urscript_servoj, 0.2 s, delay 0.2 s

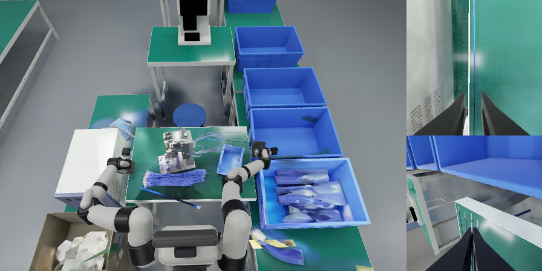R joints -45 -13 94 -55 18 47 7, 599 -393 68, 79 -6 -60, -60 9 -80, 1. L joints -36 57 -43 -81 78 49 14, 467 379 31, 30 4 -95, 0 -100 -4, 16. Camera -90 -46 1288, 53 -2 -85, -3 -100 0
servoj([-0.7934, -0.2335, 1.6433, -0.9554, 0.3110, 0.8152, 0.1187]) # right
rq_move(251) # right
servoj([-0.6209, 0.9915, -0.7557, -1.4156, 1.3580, 0.8589, 0.2382]) # left
rq_move(209) # left

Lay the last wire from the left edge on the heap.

rq_move(255) # right
servoj([-0.6151, 0.9715, -0.7580, -1.3940, 1.3419, 0.8546, 0.2290]) # left
rq_move(207) # left
